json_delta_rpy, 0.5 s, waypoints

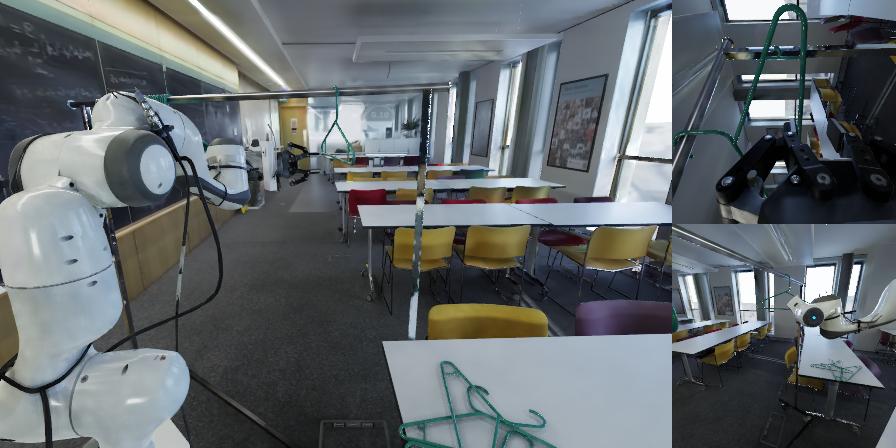R 674 196 639, 86 -51 1, 2 2 -100, 40. Camera -53 -527 734, 72 64 -28, 66 -75 -1

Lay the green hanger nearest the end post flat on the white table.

{"arm": {"position": {"x": 74.4, "y": -31.2, "z": 5.7}, "rotation": {"roll": 0.0, "pitch": 0.5, "yaw": 0.9}, "grip": 0.45}}
